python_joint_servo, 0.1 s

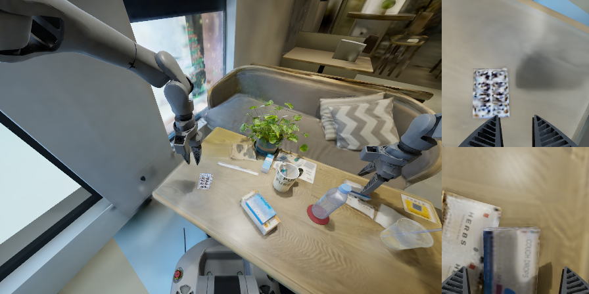R joints 55 -69 -152 -59 35 -2 51, 436 -641 71, 4 -4 -100, 90 -44 5, 95. L joints -64 24 142 -85 10 -43 -38, 501 146 153, 0 0 -100, 12 99 0, 32. Base. Camera 58 23 685, 71 0 -70, -1 -100 0
right.servo_j([0.952, -1.202, -2.653, -1.028, 0.608, -0.032, 0.886])
right.gripper.move(0.095)
left.servo_j([-1.123, 0.413, 2.477, -1.475, 0.172, -0.756, -0.656])
left.gripper.move(0.032)
base.move(0.000, 0.000, 0.000)

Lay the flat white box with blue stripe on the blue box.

right.servo_j([0.877, -1.175, -2.630, -0.980, 0.640, -0.006, 0.867])
right.gripper.move(0.096)
left.gripper.move(0.033)
